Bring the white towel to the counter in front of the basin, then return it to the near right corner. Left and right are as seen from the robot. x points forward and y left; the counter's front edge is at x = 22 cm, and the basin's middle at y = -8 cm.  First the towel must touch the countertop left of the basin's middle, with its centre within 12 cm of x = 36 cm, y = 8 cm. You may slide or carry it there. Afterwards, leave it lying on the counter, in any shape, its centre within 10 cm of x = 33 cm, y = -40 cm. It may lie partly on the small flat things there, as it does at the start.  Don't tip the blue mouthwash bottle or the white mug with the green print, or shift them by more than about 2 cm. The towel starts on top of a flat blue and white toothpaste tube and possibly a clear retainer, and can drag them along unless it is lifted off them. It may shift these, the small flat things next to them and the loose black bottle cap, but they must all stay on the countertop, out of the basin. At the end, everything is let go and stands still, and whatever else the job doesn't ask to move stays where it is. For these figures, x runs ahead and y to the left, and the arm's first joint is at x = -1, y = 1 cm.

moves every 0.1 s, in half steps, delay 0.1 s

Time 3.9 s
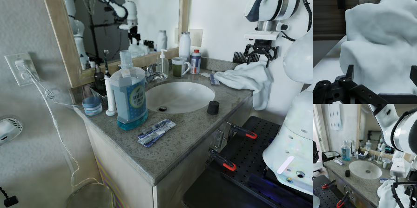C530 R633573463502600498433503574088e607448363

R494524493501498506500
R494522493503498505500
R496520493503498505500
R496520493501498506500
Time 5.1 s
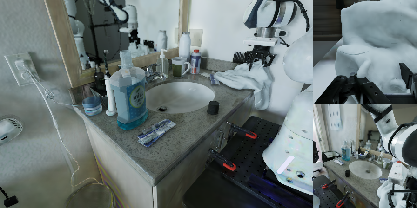C530 R633578463502600499433502574056e607449366

R494502491501498504460
R494502491501498504460
R494502491
R494502491
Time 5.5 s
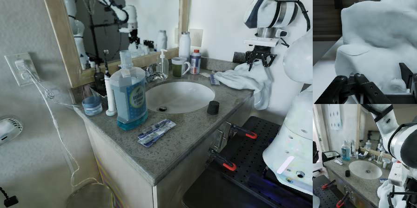C530 R633579463500600500433500574056e607449366

R494502493
R495500495
R497500497
hold
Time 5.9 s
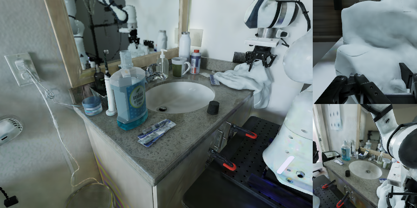C530 R632579462499600500432500574056e607449365

hold
hold
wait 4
R494482499
R488462501
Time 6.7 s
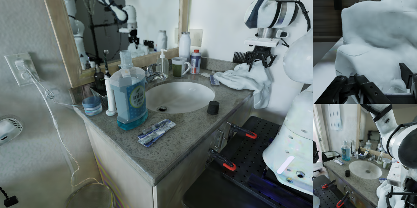C530 R632579462499600500432500574056e607449364

R477434505
R472408512
R461380529502506498490
R452362541501508496490
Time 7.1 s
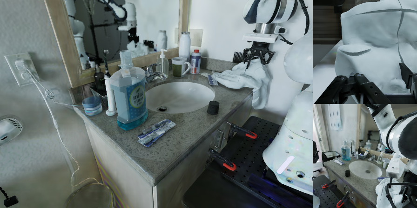C530 R626571462497600498431499572056e607447360

R442358555501510496490
R438360565503512493490
R436368573501512494490
R437374577500514492490
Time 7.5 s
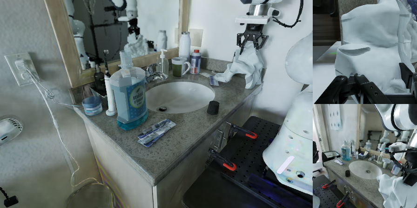C530 R614552468497600499433498574056e606446356

R440374574500514492490
R441374570500516492490
R448404534501516494490
R453432498501514494490
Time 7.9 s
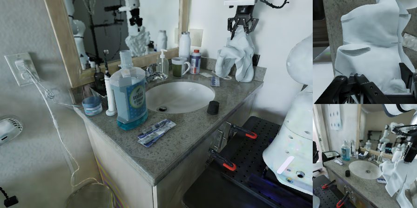C530 R602535474497600500436498577056e604446355

R456456469499514494490
R460466445501514494490
R461470433503514493490
R463474422503512493490
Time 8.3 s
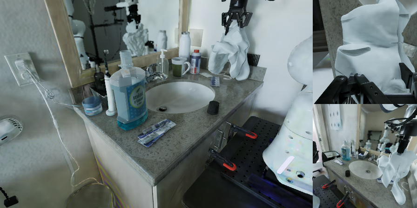C530 R593532468497600498439500579056e604446351

R479476439505510495490
R479478439505510495490
R476478438505512495490
R467480431505512495490
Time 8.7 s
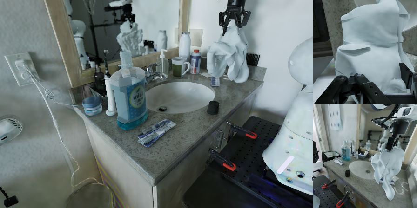C530 R587531458497600497441501581056e606445342

R476480448505512495490
R476478446505512495490
R473476440505512495490
R467476431505512495490
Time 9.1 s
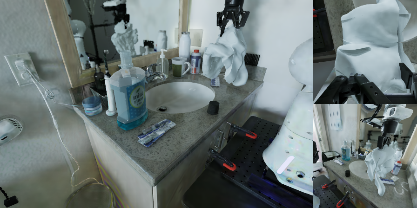C530 R580531448497600497443501582056e608445334

R477478450507510494490
R474478446507510494490
R471478443505510495490
R463478434505512495490
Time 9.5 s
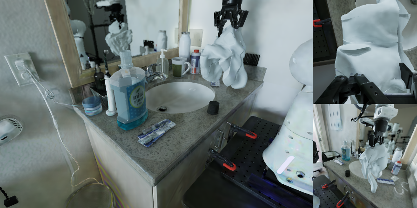C530 R574531438498600497444502583056e610446326

R471478453505510497490
R468476448506510499490
R465476442506512499490
R457476434504512499490
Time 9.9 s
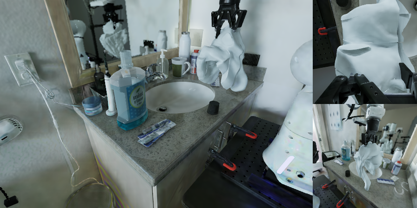C530 R569530429500600497446502584056e612448320

R467478450504510499490
R464478448506510501490
R461478445506508501490
R455478434504508499490
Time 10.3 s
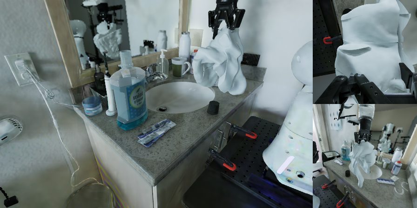C530 R563529420499600497447502584056e614450313

R465478450504508499490
R464478448506508499490
R461478445504508501490
R453478434504508501490
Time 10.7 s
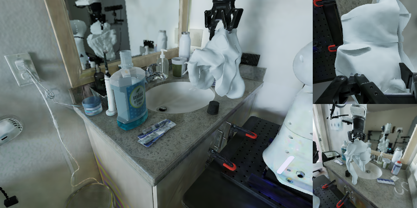C530 R556529410500600497446502584056e617452308

R463478453504508499490
R463478451506508499490
R460478445504508499490
R451480435504508501490
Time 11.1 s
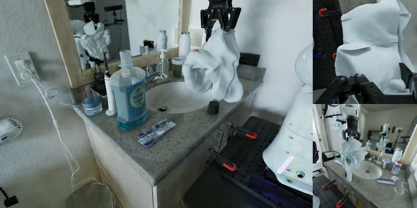C530 R550528400500600497446502584056e619455304

R461480453504508501490
R460482449506508499490
R458484446504510499490
R449486435504508499490
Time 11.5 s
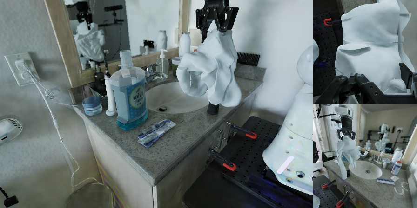C530 R544528391500600498446502584056e621457300

R461486453504508499490
R466506456504508501490
R466526458504508501490
R464542455504508501490
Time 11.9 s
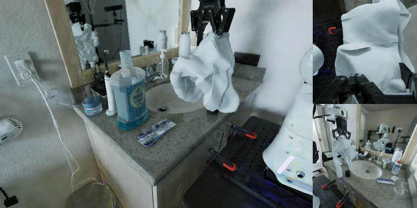C530 R539530382500600497446503584056e623459299

R469560472506508501490
R477572489507508503490
R484574503507508503490
R488552509507508505490
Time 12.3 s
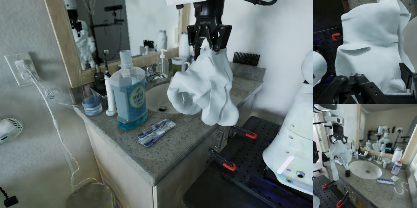C530 R537542376501600497447504584056e624460298

R488542509507508505490
R485536507507508505490
R485532505507506503490
R485528505507506503490
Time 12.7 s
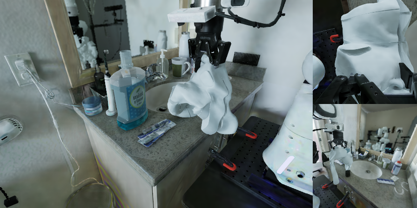C530 R538550375501600497447503585056e624460297

R483520506505506503490
R483514508505506505490
R481510508505506505490
R481508506505506503490
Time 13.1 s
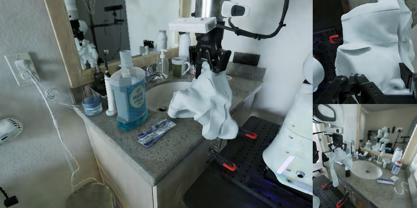C530 R539554375501600497447503585056e625460297

R481508506505506503490
R481508506505506503490
R481506506505506503490
R481502508505506503490
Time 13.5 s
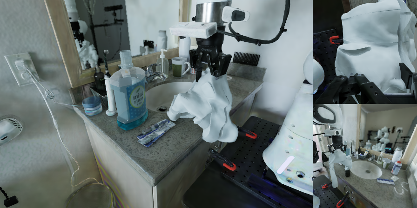C530 R539557374501600497447503585056e625460298

R480498511507506503490
R478494511507506503490
R478492511507506503490
R478492511505506503490
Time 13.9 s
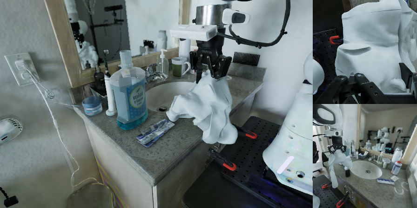C530 R539557374502600497447503585056e625460297

R478492511505506505490
R482492510505506503490
R487494507
R493494504
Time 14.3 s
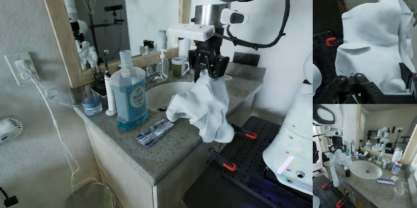C530 R537557375500600500449500586056e625460297

R495496503
R497496505
R499498504
hold
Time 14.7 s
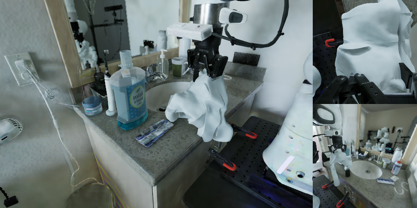C530 R537556375500600500450500586056e624460298

hold
hold
hold
hold
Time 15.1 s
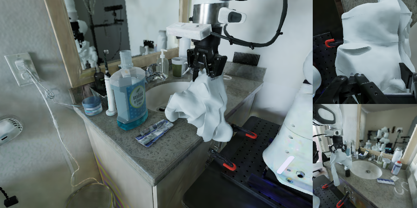C530 R536556375500600500450500587056e624459298

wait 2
R499476504
R496454511
R494420518
R497396523
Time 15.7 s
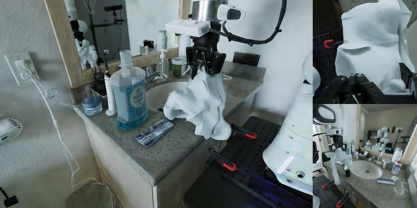C530 R535552376499600500450499587056e623459298

R504368530
R510354535
R529376547
R546406560
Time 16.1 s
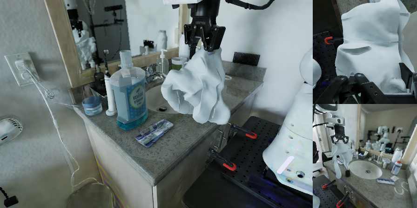C530 R534533381498600501450498587056e621459297

R560434567
R549464549497498495490
R552484550495498495490
R555496556497498495490
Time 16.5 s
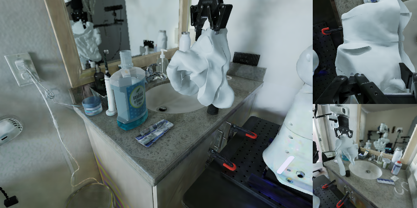C530 R540525390498600501451498587056e620458298

R565500566
R555500554
R553500558
R554502562500500498490
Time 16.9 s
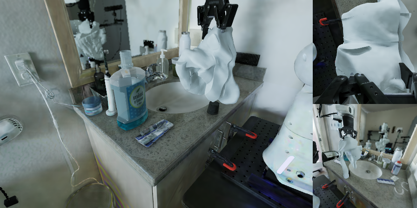C530 R548526398499600499451500587056e618456301

R561502573
R550502561
R550504563
R552504569
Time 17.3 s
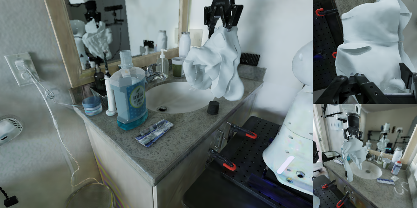C530 R556527407499600499452500588056e616454303

R560504577
R548504563
R549504565500500498490
R552506569
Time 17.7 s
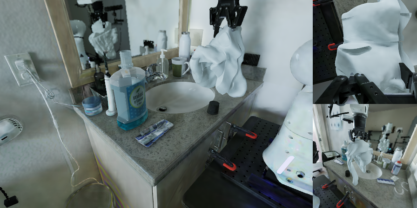C530 R563527416499600499452500588056e614452308

R560506577
R548504563
R549506565
R552506569502500498490
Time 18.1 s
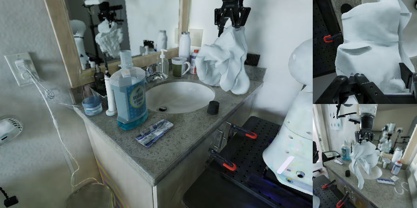C530 R571528425499600499453500588056e612450313

R560506577
R550504563
R551506565
R552506569
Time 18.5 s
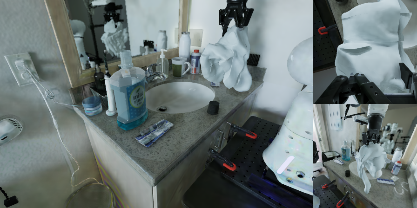C530 R578529434498600499454500589056e610447320

R560506577
R548504563
R551506565
R554506568499498496490
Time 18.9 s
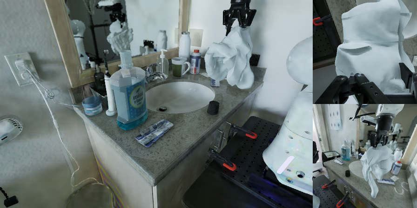C530 R586530443498600499455500589056e608446327

R560506577
R551506565
R551508567
R554508570
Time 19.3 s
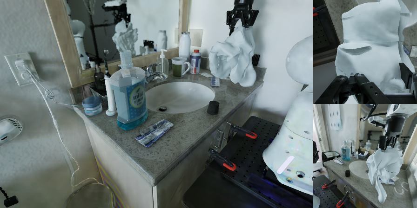C530 R593531453498600499455500589056e607445335

R562508577
R550508563
R550522561
R550534559
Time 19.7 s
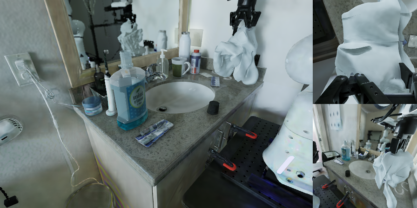C530 R601533462499600499455500589056e606445344

R554544562
R543536546
R531550528
R521564510
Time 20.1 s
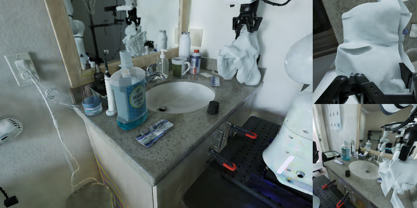C530 R608539468500600498455501589056e605446351

R516580499
R510568492
R514572481
R517574474
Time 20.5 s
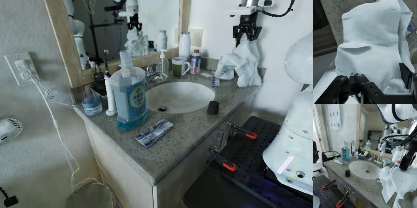C530 R611550469501600498455502589056e605446355

R521580467
R516564470
R519566465
R521566465
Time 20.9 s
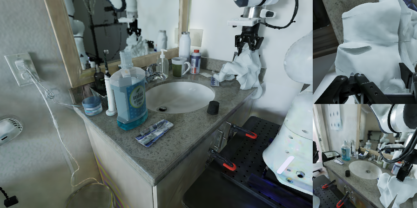C530 R615560465501600498455502589056e605447357

R523566462
R516552468
R512546471
R509540474
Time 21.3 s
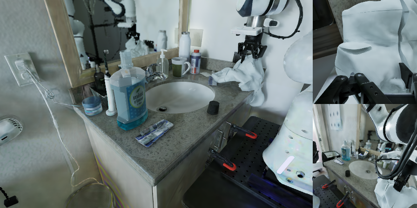C530 R619569461501600498455502589056e606447358

R509536476
R509532476
R507528478
R506524480
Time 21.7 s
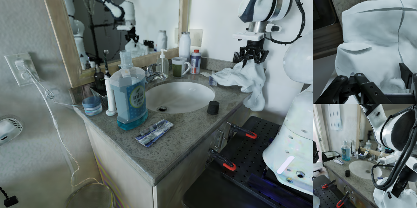C530 R621573459501600498455502589056e606447358

R504520483
R502520483
R502520483
R502520483
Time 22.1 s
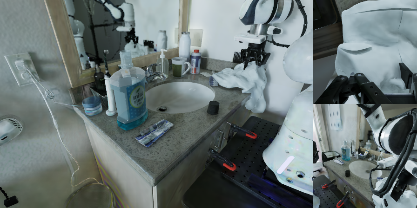C530 R622575458500600499455501589056e606447359

R501518484
R499514486
R496512489
R496510489
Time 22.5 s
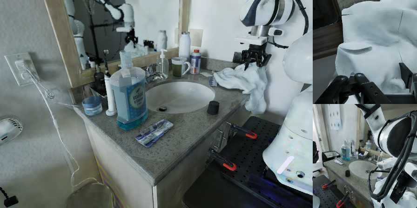C530 R623576457500600499455501589056e607447359

R494510491
R494510491
R494508491
R494506493
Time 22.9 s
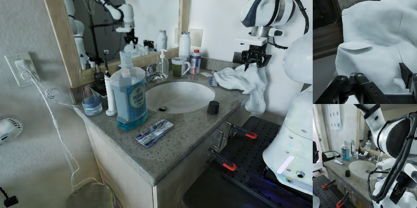C530 R623577457500600499454501589056e607447359

R492502493
R493500495
R493500495
R495500495
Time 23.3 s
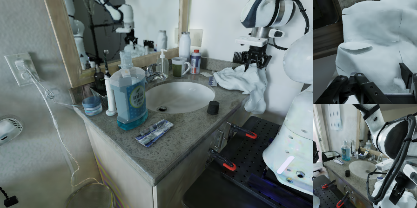C530 R623578456500600499454501589056e607447359

R495500497
R497498497
R497498497
hold
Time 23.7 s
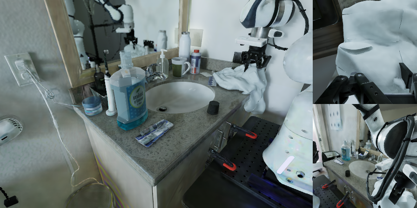C530 R623578456500600499454501589056e607447359

R500496498500502502532
R500494498500502502532
R502478500500500500532
R502458502502500500524
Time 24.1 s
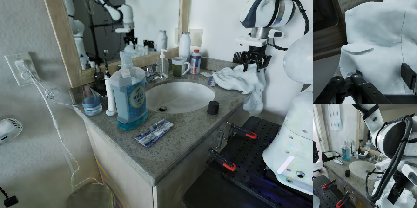C530 R622578455499600499454501589072e607447357

R501422504502500500516
R500392500500500500507
R493362495
R488344490
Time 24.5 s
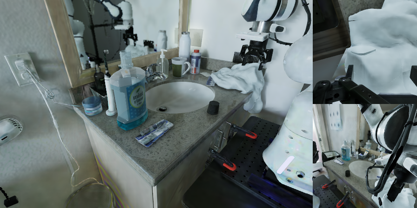C530 R620567455497600499453499588088e608446350

R481356486501504494500
R476372483501504494500
R487416486498504492500
R501452494498506492500
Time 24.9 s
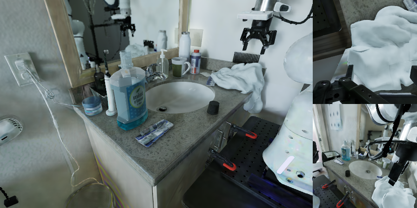C530 R615549452496600500452498588088e609445340

R513476501498506492500
R515488505498506492500
R515490505496506493500
R515490505496506493500
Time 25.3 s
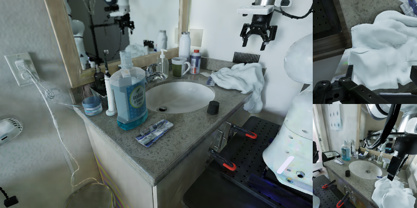C530 R615547451497600500453498588088e609445337

R514490507498504492500
R510492508499502494500
R508496507
R505500505
